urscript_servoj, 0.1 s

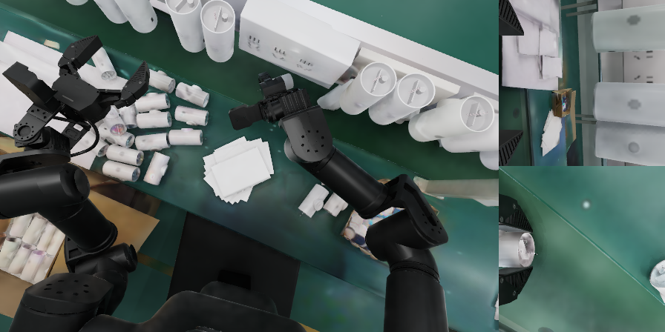R joints -51 -18 70 -87 43 31 67, 555 48 27, 43 20 -88, 73 50 47, 44. L joints 3 13 34 -144 7 62 -43, 485 342 264, 94 -25 -25, -26 -97 -2, 108. Camera 264 29 764, 7 2 -100, 23 -97 0
servoj([-0.8922, -0.3065, 1.2227, -1.5235, 0.7459, 0.5367, 1.1723]) # right
rq_move(152) # right
servoj([0.0463, 0.2244, 0.5941, -2.5083, 0.1286, 1.0853, -0.7483]) # left
rq_move(0) # left

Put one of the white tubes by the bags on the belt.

servoj([-0.8915, -0.2995, 1.2240, -1.5075, 0.7418, 0.5297, 1.1662]) # right
rq_move(255) # right
